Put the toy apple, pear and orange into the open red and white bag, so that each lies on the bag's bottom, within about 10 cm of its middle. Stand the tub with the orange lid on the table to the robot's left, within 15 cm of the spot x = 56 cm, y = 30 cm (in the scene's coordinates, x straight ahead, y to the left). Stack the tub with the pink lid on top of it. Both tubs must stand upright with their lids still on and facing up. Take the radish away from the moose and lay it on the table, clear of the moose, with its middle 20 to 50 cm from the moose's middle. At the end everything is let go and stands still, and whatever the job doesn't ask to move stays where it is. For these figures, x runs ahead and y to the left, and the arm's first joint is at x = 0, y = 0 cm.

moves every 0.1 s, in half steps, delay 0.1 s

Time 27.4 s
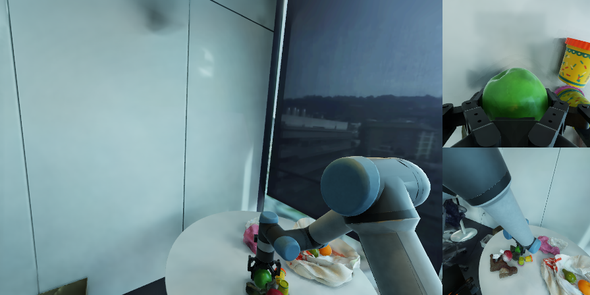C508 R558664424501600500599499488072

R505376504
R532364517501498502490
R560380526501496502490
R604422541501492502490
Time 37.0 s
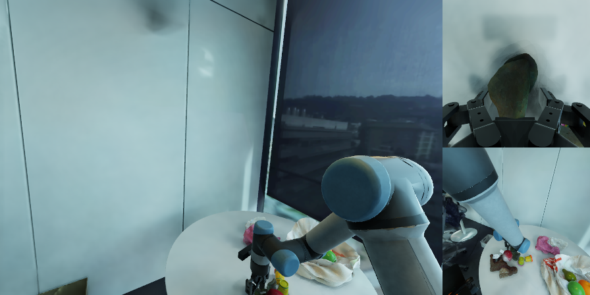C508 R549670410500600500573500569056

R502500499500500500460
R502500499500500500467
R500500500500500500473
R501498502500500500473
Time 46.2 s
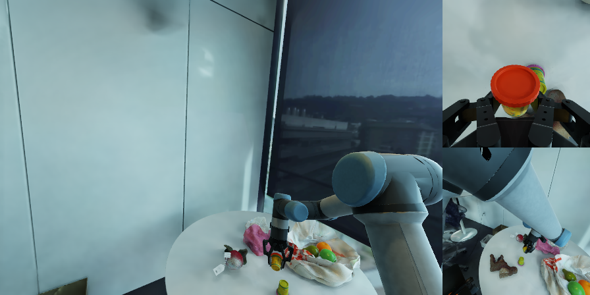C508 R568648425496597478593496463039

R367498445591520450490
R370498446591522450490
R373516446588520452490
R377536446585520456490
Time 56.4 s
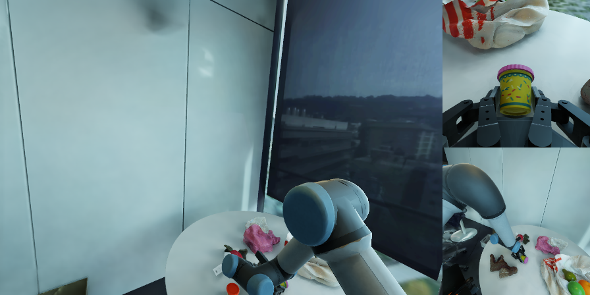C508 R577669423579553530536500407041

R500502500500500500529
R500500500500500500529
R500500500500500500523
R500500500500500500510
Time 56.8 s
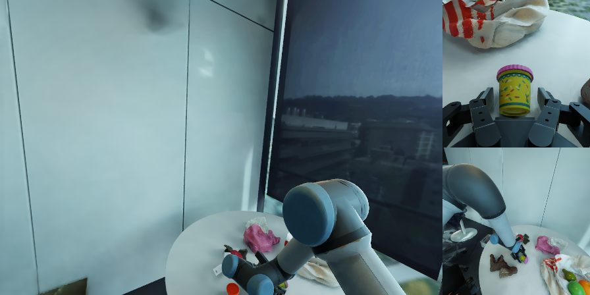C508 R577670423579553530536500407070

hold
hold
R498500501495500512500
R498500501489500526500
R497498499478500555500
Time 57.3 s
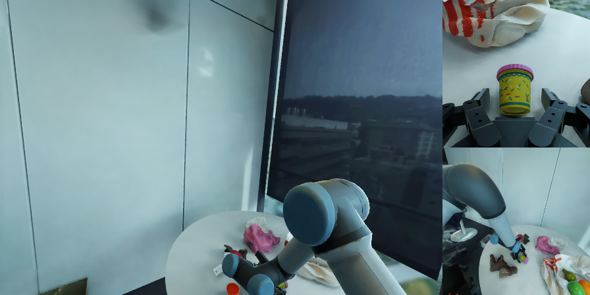C508 R577670423577557529536500407070

R497496499470500575500
R496494497464500593500
R495494498464500597500
R495494498463500600500
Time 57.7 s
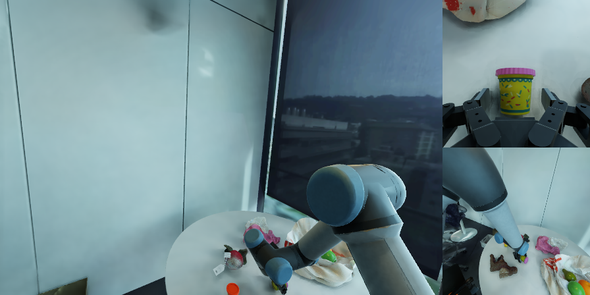C508 R576670423534593512536499407070

R495496498463500600500
R496496497466500589500
R496496497471500580500
R496496497478500555500
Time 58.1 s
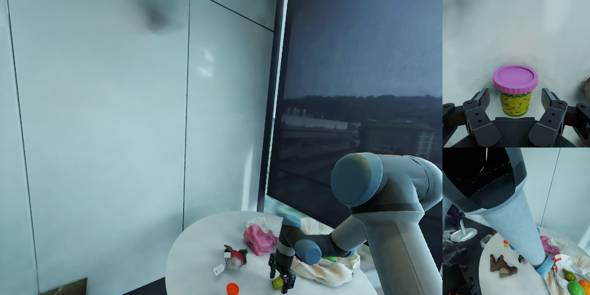C508 R574670423477597491536500407070

R499498498484500541500
R500500500492500518500
R503500501498500508500
R501498502500500500460
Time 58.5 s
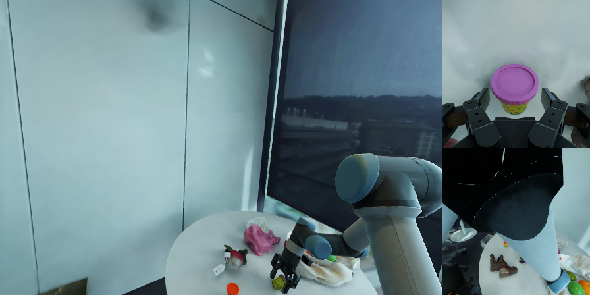C508 R574670422461591484537500407070

R500498500500500500460
R500496500500500500460
R500498500500500500460
R500498500500500500460
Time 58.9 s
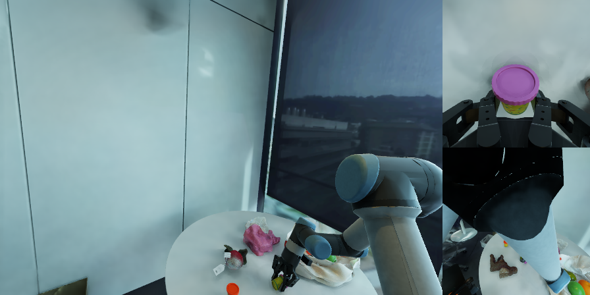C508 R574670423461591484537500407040

R500498500501500502460
R500498500501500502461
hold
hold
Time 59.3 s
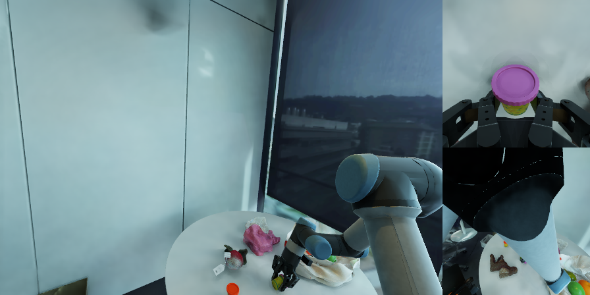C508 R574670422460591484537500407040

hold
R497478499
R494458497
R477424492506498490490
R461408487513494482490
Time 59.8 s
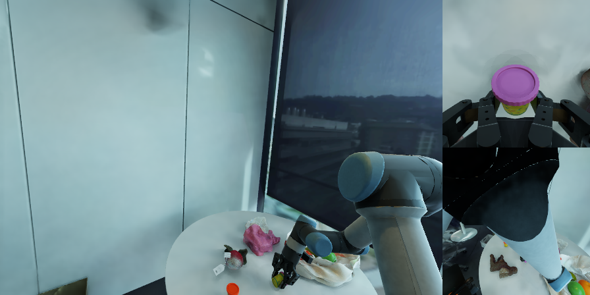C508 R573663422461591485537500407040

R425418475531484456490
R402446467546476438490
R382468459559470420490
R382474459561468419490
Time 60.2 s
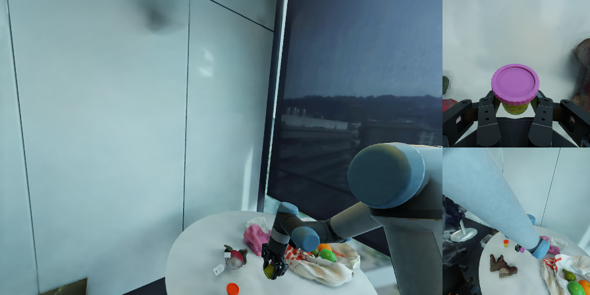C508 R558651417496600507550508414040

R377478458561466416490
R378480460561466416490
R387486464556470424490
R395492466549474432490
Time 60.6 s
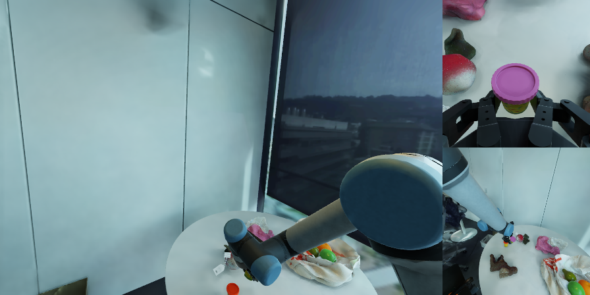C508 R539647411535584542569507428040

R423498476535482451490
R442500481524488464490
R475504491512494484490
R488506495505496493490
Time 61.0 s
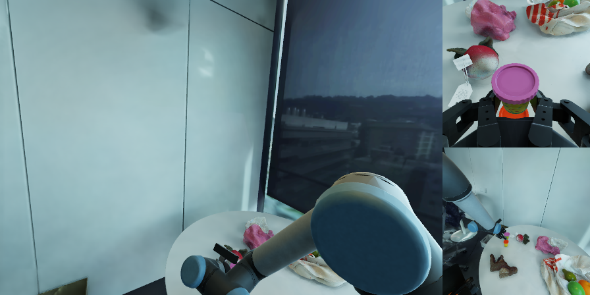C508 R524646407552558563578500437040

R500506500
R500506500
R500506500
R502506499
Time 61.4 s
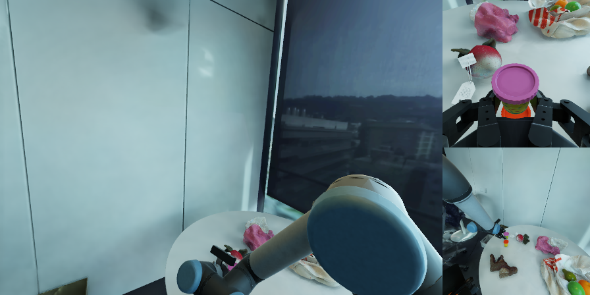C508 R524646407551558564578500438040

hold
hold
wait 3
R500514500
R499528498
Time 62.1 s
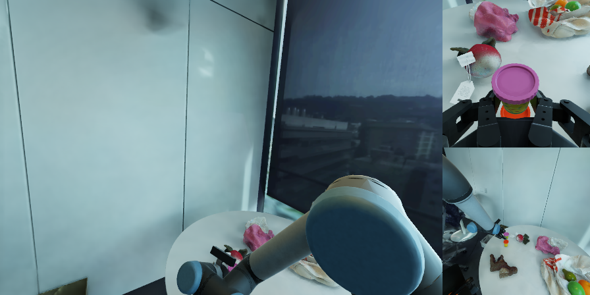C508 R525647407551558564578500438040

R499538498
R499538498
R500530500
R500522500
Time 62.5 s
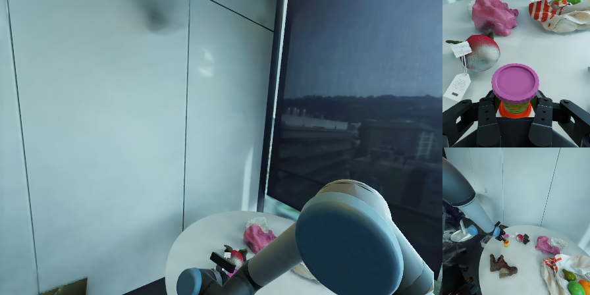C508 R525653406551558564578499438040

R498510501
R498504501
hold
hold
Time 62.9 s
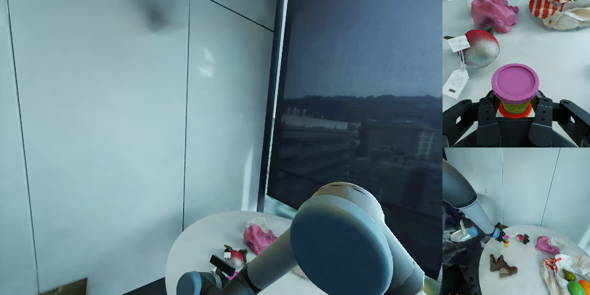C508 R525655406551558564578499438040

R500500500500500500531
R500500500500500500531
R500500500500500500531
R500500500500500500524
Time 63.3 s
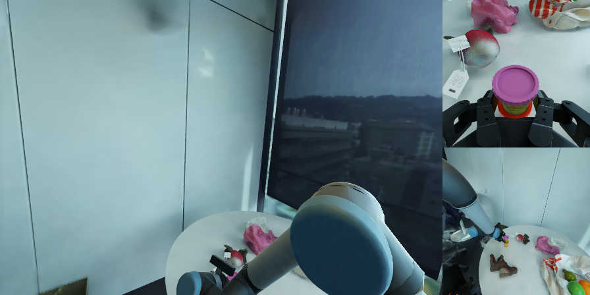C508 R525655406551557564578499438059

R500500500500500500511
hold
hold
R492484490
R485466481
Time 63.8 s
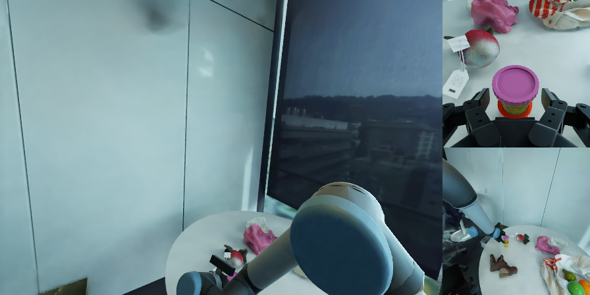C508 R525655406551558564578499438070

R469426464500500500515
R461398453501500502515
R459380454501500502515
R468380463
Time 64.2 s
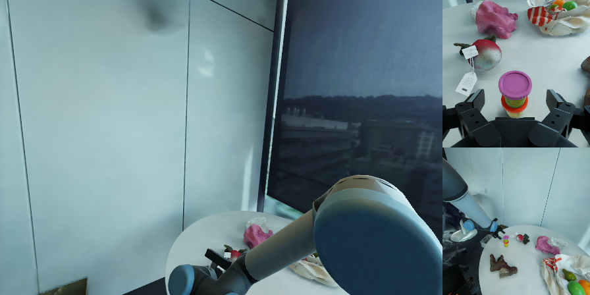C508 R519640399552557564578499438085

R478406476
R483430482
R491468491
R495482496
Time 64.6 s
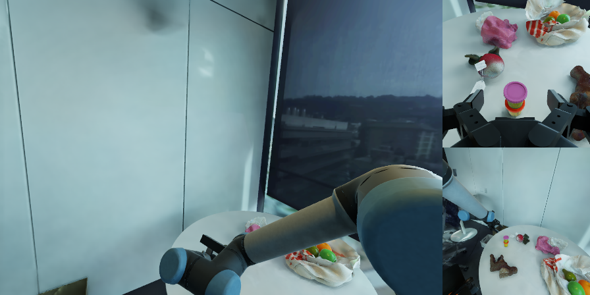C508 R516627395552557564578499438085

R499494498
R499496498
R499496498
R499496498
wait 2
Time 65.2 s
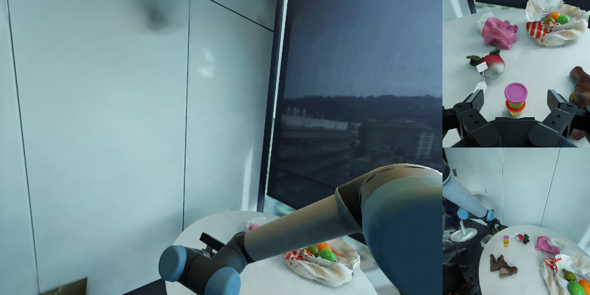C508 R516627395551558564578499438085

hold
hold
hold
hold
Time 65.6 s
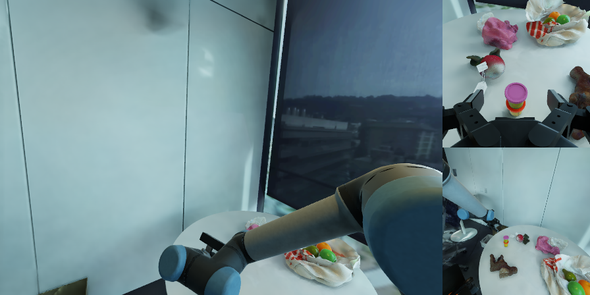C508 R516626395551558564578500438085

hold
hold
hold
hold
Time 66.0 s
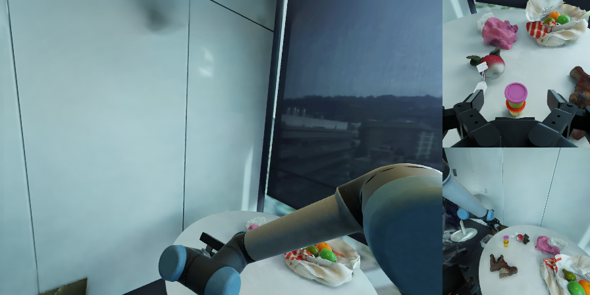C508 R516626395551558564578500438085

hold
hold
hold
hold
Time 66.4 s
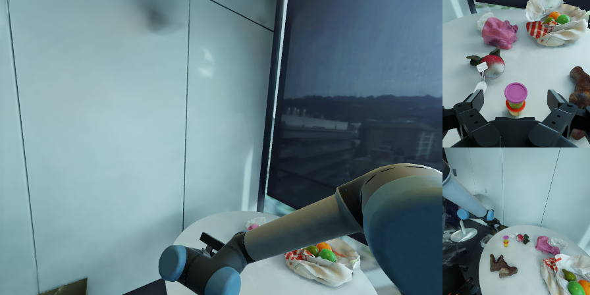C508 R516626395551558564578499438085

done
